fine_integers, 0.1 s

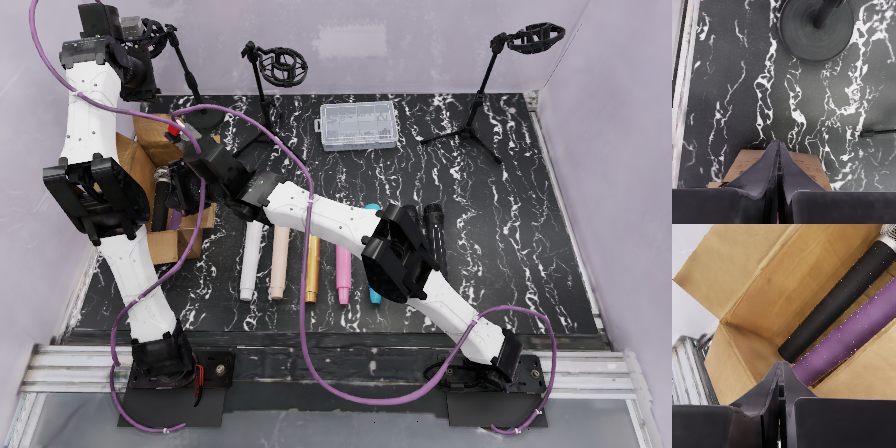R 291 327 178, 31 88 -36, 73 -47 -50, 0. L 548 413 209, 66 11 -75, 17 -98 0, 0. Camera -131 -17 834, 49 2 -87, 1 -100 -2
29059,32747,17775,-19405,-6633,-8742,0,54771,41302,20868,-28714,-2524,-10954,0

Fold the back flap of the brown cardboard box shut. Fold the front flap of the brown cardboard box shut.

29072,32652,17551,-19444,-6601,-8766,0,54703,41383,20630,-28691,-2544,-10942,0
